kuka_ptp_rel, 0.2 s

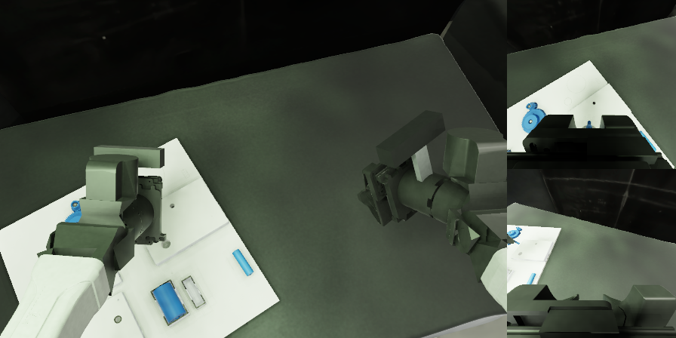R joints -13 73 49 -21 -25 -23, 331 -268 134, 72 27 -64, 35 -94 0, 48. L joints -21 103 74 -25 0 -1, 400 95 82, 54 -21 -82, -35 -94 1, 10. Camera 140 -7 754, 41 -12 -90, -29 -96 0

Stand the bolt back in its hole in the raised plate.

R: GRIP(47.5)
L: PTP_REL {A1 -0.50, A2 3.04, A3 1.70, A4 2.29, A5 0.21, A6 0.29}
L: GRIP(0.0)
